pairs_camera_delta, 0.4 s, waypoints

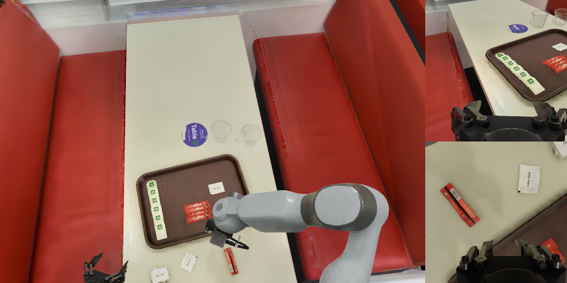R 12 324 1235, -11 41 90, -94 -34 4, 39. L -319 380 1151, 24 -38 89, 96 24 -15, 89. Camera 1308, -1 -50 -87

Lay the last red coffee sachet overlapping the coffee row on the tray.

R: position x=+38 y=+45 z=-18 rotation rx=-2.1 ry=-7.5 rz=-26.9 grip=+1
